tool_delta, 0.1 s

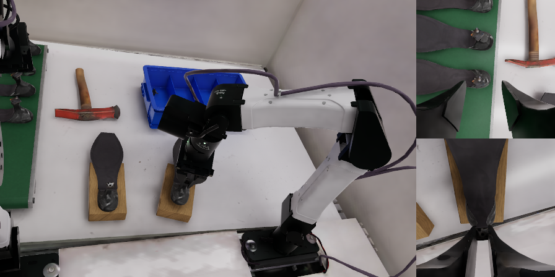R 142 610 460, 4 96 27, 100 -2 -8, 14. L -275 529 606, -14 67 73, 94 -15 31, 46. Camera 715, 22 69 69, 95 -30 0

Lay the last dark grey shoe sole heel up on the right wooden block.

R499497508501499501486 L500500500500500500501
